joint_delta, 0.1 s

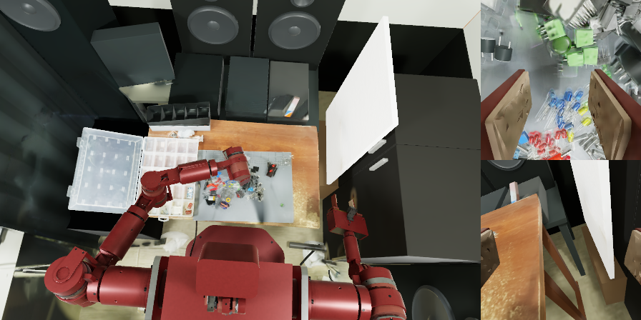R joints 61 -77 -74 -117 39 24 -1, 336 -413 108, 93 0 -37, -12 -94 -32, 74. L joints 17 110 3 -50 -75 80 -14, 436 11 50, 3 -3 -100, -83 -56 -1, 32. Camera 69 -12 1311, 32 1 -95, 7 -100 1

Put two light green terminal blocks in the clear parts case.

L518520516539503475504499
